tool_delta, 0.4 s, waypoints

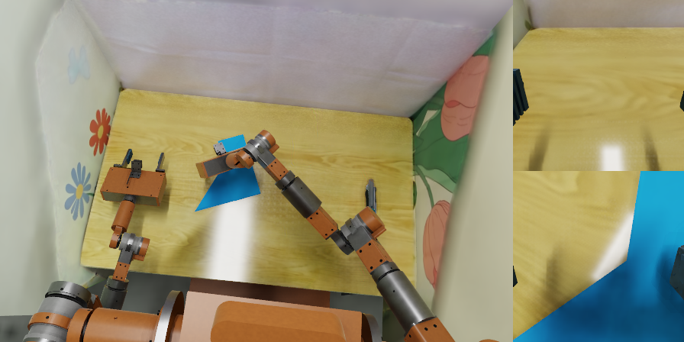R -97 1189 413, -29 91 29, 90 16 40, 87. L -310 1167 423, 10 39 92, 99 0 -11, 88. Camera 1247, 2 95 31, 100 -2 0

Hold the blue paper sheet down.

R530559520476499508501 L499498498500500500500
